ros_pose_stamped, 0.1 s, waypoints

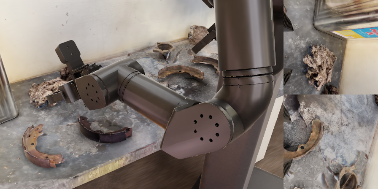R 247 -262 151, 61 10 -78, 7 -100 -7, 59. L 462 263 143, 84 -14 -53, -16 -99 1, 60. Camera -166 719 635, 47 -68 -56, -82 -57 0
right_pose: {position: {x: 0.2475, y: -0.2617, z: 0.1508}, orientation: {x: -0.944, y: -0.021, z: -0.326, w: 0.043}}
right_gripper: {position: 0.0594}
left_pose: {position: {x: 0.4618, y: 0.2631, z: 0.1427}, orientation: {x: 0.872, y: -0.066, z: 0.483, w: 0.041}}
left_gripper: {position: 0.0602}

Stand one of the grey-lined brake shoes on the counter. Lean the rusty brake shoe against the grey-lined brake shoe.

right_pose: {position: {x: 0.2541, y: -0.3360, z: 0.1357}, orientation: {x: -0.986, y: 0.032, z: -0.162, w: 0.023}}
right_gripper: {position: 0.0567}
left_pose: {position: {x: 0.4608, y: 0.3187, z: 0.1305}, orientation: {x: 0.945, y: -0.084, z: 0.316, w: 0.027}}
left_gripper: {position: 0.0567}
